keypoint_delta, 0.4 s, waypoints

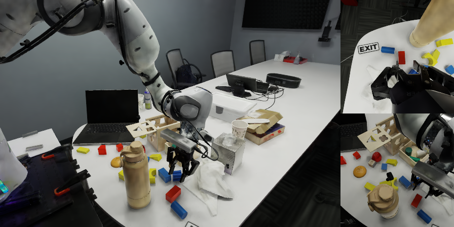R 18 544 551, -29 92 -27, -73 -3 69, 54. Camera 630, 0 44 90, 100 1 0

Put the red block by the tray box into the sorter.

R505511498503497496507502487
